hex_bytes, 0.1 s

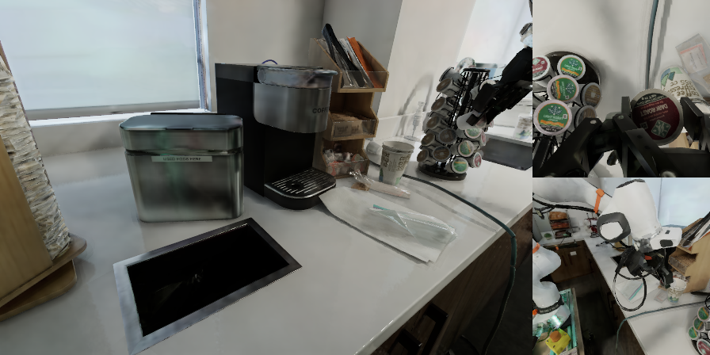R 531 125 634, -11 92 37, -94 2 -34, 50. Camera 351, 2 43 90, 100 -4 0

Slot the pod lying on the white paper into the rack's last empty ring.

7A16F67F08537C28D1E3B
